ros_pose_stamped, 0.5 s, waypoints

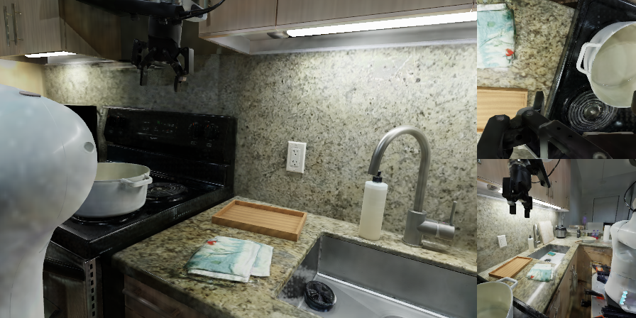R 431 207 405, 2 14 -99, -27 95 13, 88. Camera -77 -314 377, 85 49 -19, 51 -86 5
pose: {position: {x: 0.4307, y: 0.2067, z: 0.4047}, orientation: {x: -0.138, y: 0.988, z: 0.068, w: 0.017}}
gripper: {position: 0.0876}

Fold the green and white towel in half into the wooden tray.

pose: {position: {x: 0.4591, y: 0.1764, z: 0.3439}, orientation: {x: -0.267, y: 0.962, z: 0.058, w: 0.015}}
gripper: {position: 0.0401}
